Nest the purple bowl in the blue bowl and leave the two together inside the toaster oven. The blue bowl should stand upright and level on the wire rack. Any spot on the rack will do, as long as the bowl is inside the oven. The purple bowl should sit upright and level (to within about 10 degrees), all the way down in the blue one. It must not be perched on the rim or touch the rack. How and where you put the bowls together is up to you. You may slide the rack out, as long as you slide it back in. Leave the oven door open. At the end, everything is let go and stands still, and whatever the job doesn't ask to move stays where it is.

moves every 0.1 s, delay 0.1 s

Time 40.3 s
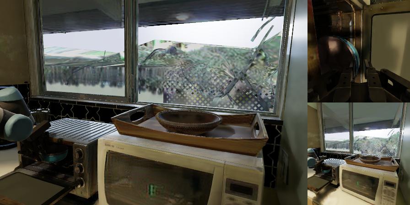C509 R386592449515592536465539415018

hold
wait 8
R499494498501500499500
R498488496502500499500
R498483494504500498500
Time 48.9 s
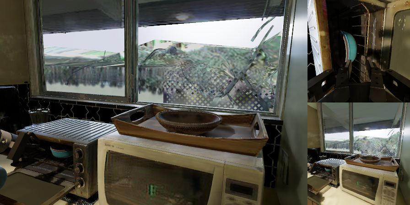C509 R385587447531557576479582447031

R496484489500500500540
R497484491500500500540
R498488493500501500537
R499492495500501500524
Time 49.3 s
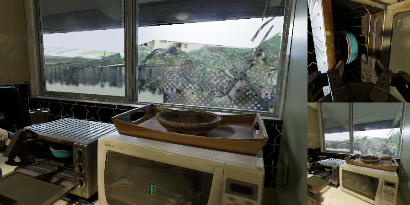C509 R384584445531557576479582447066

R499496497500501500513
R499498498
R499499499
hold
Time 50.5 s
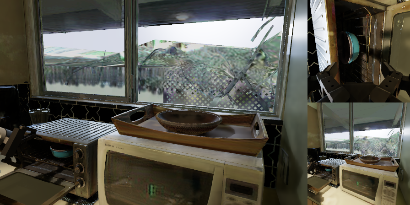C509 R384582444532557576479582447084

hold
hold
hold
hold
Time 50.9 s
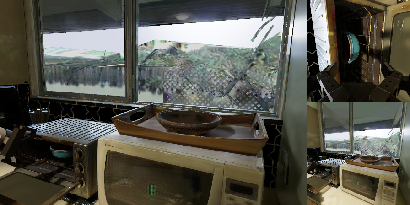C509 R384582444532557576479582447084

done
